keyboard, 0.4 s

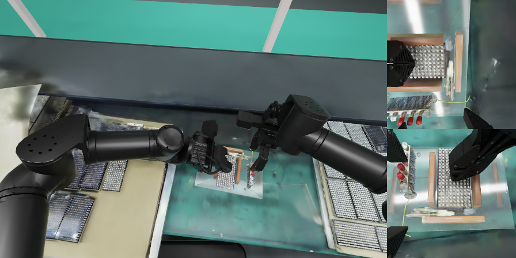R 228 693 261, -15 96 -24, 20 26 94, 98. L 128 714 232, 42 91 0, 89 -41 -19, 0. Camera 740, 0 87 50, 100 0 0

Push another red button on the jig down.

R> d1 f4 x1
